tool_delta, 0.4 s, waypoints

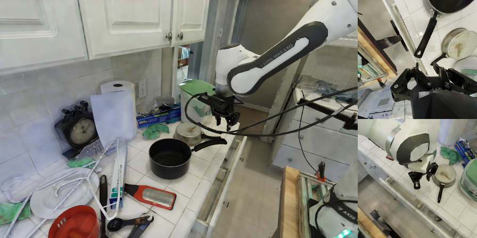R 230 414 662, 15 99 6, -61 4 79, 50. Camera 585, 3 51 86, 100 -7 0

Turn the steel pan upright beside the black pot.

R447563558505504563495
